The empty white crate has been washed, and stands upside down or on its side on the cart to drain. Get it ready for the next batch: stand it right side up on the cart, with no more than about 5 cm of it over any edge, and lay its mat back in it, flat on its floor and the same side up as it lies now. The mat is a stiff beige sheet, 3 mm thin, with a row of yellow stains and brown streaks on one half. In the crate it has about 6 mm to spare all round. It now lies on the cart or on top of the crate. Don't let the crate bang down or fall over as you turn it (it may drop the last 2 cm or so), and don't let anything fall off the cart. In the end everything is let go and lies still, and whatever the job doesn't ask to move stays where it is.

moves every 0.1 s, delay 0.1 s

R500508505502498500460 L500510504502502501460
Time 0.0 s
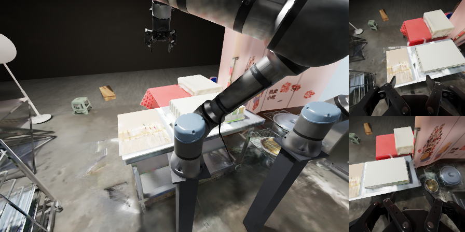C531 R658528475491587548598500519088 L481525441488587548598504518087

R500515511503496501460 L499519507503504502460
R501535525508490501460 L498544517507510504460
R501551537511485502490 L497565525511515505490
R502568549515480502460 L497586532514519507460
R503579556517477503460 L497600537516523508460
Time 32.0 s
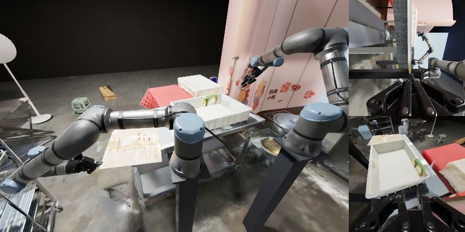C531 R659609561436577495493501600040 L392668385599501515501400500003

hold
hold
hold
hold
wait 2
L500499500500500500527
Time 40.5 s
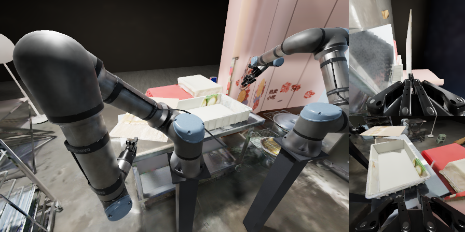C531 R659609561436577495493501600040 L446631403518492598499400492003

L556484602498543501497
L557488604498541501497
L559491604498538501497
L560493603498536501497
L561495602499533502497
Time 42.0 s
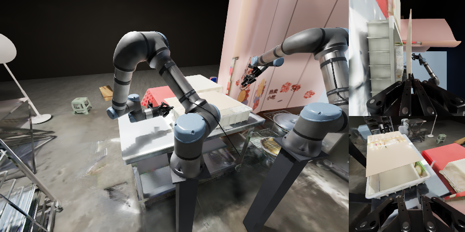C531 R659609561436577495493501600040 L499625484590499543499400499003

L525499524499505501497
L514499514
L507500508
L503500504
L501500502
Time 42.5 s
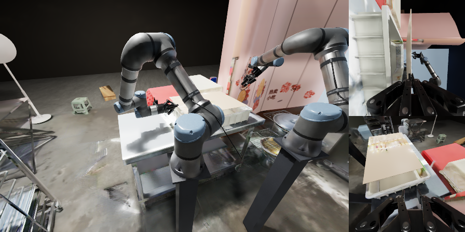C531 R659609561436577495493501600040 L507625491592500539500400500003

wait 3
L501500502
L501499503
L504500505500499501497
L506500507500498502497
L509501508499498505497
L511500508498499507497
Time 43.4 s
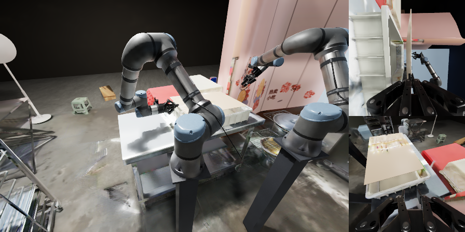C531 R659609561436577495493501600040 L507625492592501539501400501003

L513501508497499509497
L515502508496500510497
L516502508496500511497
L517503507496500512497
L518503508496500512497
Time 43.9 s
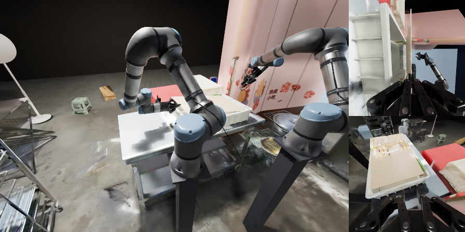C531 R659609561436577495493501600040 L511626495591510539510401504003

L519503508496500512497
L521503508496500511497
L522503509496500510497
L522502508497500508497
L521501508497499507497
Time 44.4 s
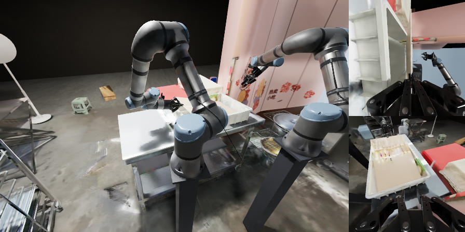C531 R659609561436577495493501600040 L517628497590523538521403508003

L518500507498499505497
L515499506499500503497
L510499504
L506499502
L504499501
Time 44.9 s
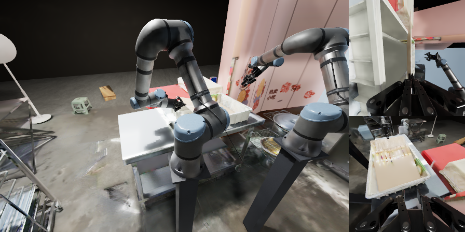C531 R659609561436577495493501600040 L522628499588528538526404510003

L502499500
hold
hold
hold
L501500500500500501514
L501501501499500502511
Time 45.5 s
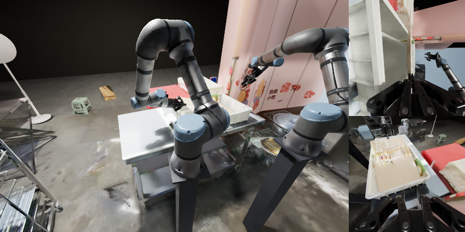C531 R659609561436577495493501600040 L523628500588528538526404510003

L502505502496500508519
L504510502494501514519
L504514503491501521508
L505517503488501527507
L503517503487500530513
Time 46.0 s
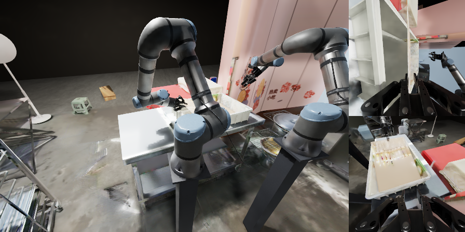C531 R659609561436577495493501600040 L524630500585538535536408514021

L502517503486500533512
L499517502486499534524
L498517502486499534524
L496517501487499533514
L495517501487499532512
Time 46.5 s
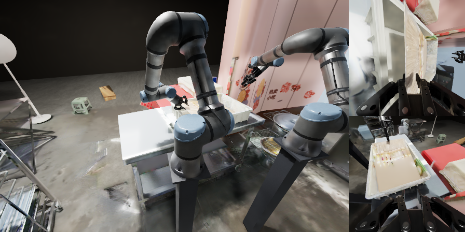C531 R659609561436577495493501600040 L525635500567569527564427526039

L494517501488499530506
L493517500489499528500
L493516500490500526500
L492515499490500525500
L492514499491500524500
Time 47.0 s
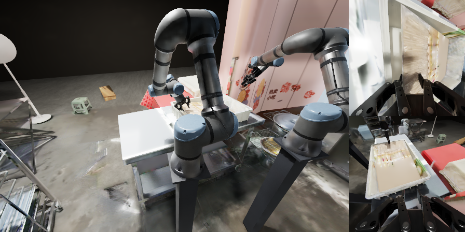C531 R659609561436577495493501600040 L524641500543589517582454534050

L492512499491500524500
L492511498491500523500
L492511497490500523500
L493509498492500519500
L494507498493500516500
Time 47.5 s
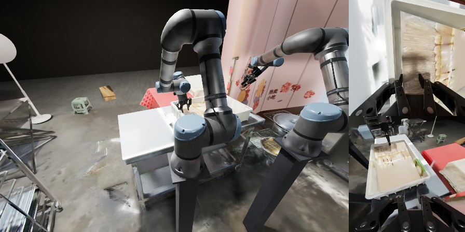C531 R659609561436577495493501600040 L522644499520598508591479537050

L496505499495500511500
L497504499497500507500
L498503499498500504500
L498502499
L498502499
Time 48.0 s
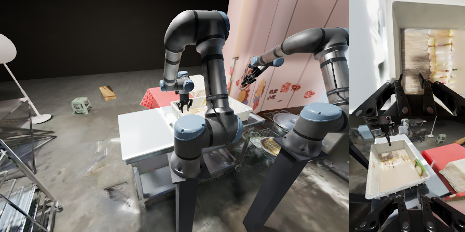C531 R659609561436577495493501600040 L521645499508600504592491537050

L499502499
L499502499
L499502499
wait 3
L500496500
L501491500
L502479501
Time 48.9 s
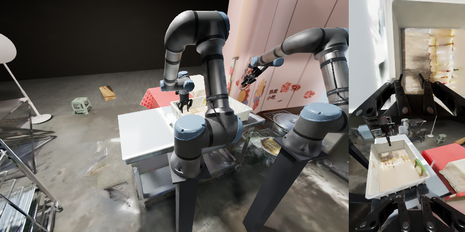C531 R659609561436577495493501600040 L521646499508600503592492537050

L502468502
L498454501501500497520
L494444499502500495520
L484433494504500491520
L475425491505500489520
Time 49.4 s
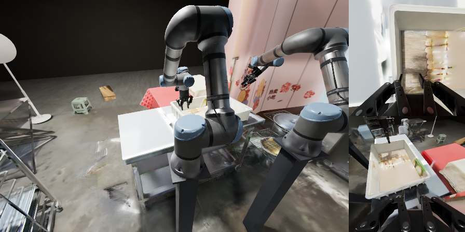C531 R659609561436577495493501600040 L521636498509600503592490537057

L472425489506500488506
L471428487506500487500
L477444489505500490500
L483459492504500492500
L490474495502500495500
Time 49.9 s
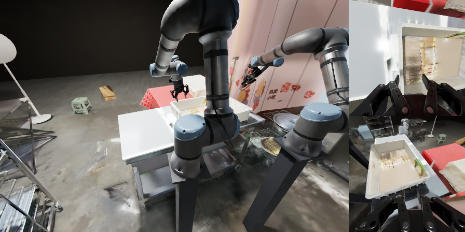C531 R659609561436577495493501600040 L513616496521597508590478537070

L494485497
L497492499
L499495500
L499496501
L500497501
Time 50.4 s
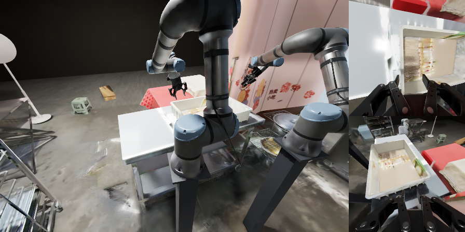C531 R659609561436577495493501600040 L511611494524597509589474537070

L500497501
hold
hold
hold
hold
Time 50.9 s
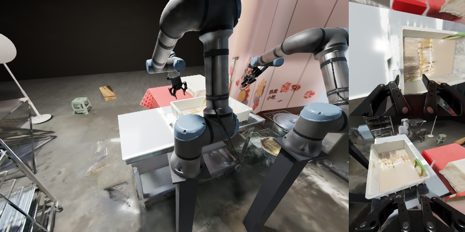C531 R659609561436577495493501600040 L511610495524597509589474536070

hold
hold
hold
hold
hold
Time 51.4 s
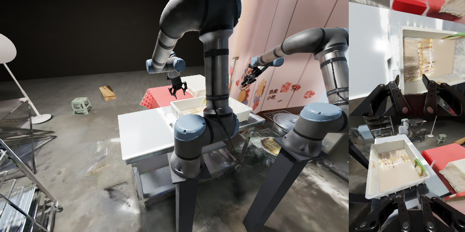C531 R659609561436577495493501600040 L511610495524597510589474536070

hold
hold
hold
hold
hold
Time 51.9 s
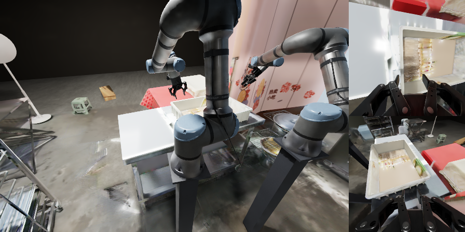C531 R659609561436577495493501600040 L511610495524597510589474536070

done
